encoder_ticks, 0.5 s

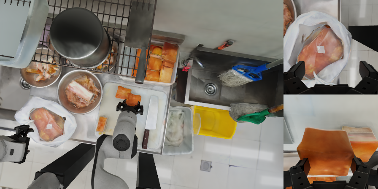R joints 67 20 -42 -139 23 181 142, 564 -120 142, 49 0 -87, 0 100 0, 62. L joints -1 -40 0 -154 -1 111 44, 323 297 309, -4 -1 -100, -100 0 4, 85. Camera 562 -169 1118, 6 0 -100, 16 -99 1
2812,2280,1566,464,2308,4104,3659,62,2038,1592,2049,301,2036,3315,2554,85

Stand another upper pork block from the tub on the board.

2970,2351,1543,429,2352,4152,3784,63,2038,1592,2049,301,2036,3315,2554,85
